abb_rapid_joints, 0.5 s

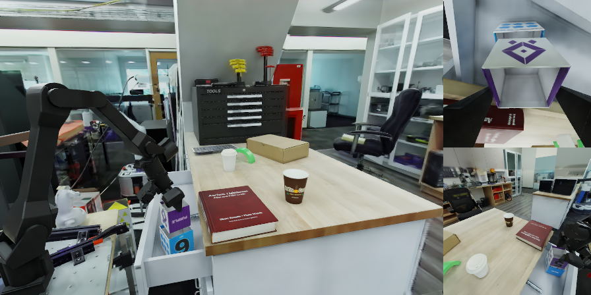R joints 37 110 59 -20 9 -157, 328 214 26, 35 8 -93, -21 98 0, 79. Camera 246 -472 414, 35 90 -27, 93 -37 -3
MoveAbsJ [36.9,109.6,58.8,-19.6,8.7,-156.6], vmax, fine, tool0;
g_MoveTo 79.3;

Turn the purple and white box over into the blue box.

MoveAbsJ [36.0,111.3,56.2,-15.3,8.4,-157.2], vmax, fine, tool0;
g_MoveTo 75.8;
